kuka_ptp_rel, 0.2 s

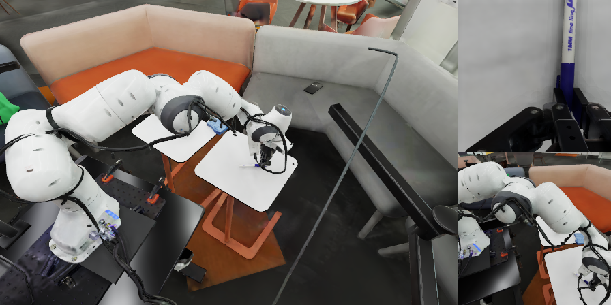R joints -33 74 -5 -65 11 133 20, 563 -408 14, -6 12 -99, 90 43 0, 13. Camera -149 -540 939, 59 26 -76, 40 -92 0

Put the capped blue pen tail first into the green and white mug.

PTP_REL {A1 -0.11, A2 -0.45, A3 0.14, A4 -0.37, A5 0.02, A6 -0.06, A7 -0.06}
GRIP(0.1)
